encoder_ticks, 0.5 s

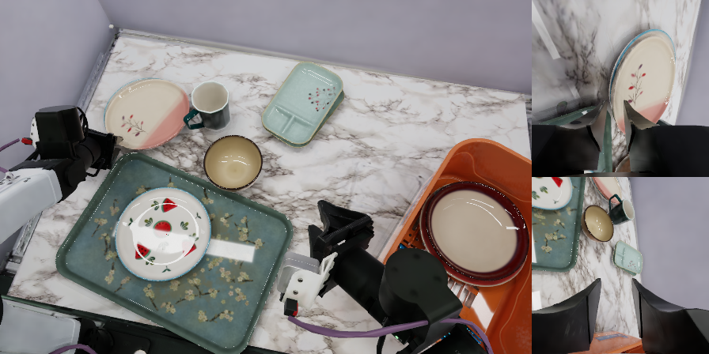R joints 39 63 49 -7 -15 -61, 279 -55 246, 53 77 -35, 64 -9 76, 45. L joints 15 98 52 -1 -7 -70, 413 412 51, 60 32 -73, 79 -14 59, 25. Camera 141 -10 751, 35 8 -93, 21 -98 -1
2491,2763,2603,1970,1877,1355,45,2220,3166,2642,2036,1963,1255,25

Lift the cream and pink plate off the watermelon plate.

2488,2760,2601,1975,1870,1351,46,2220,3163,2605,2090,1995,1232,14
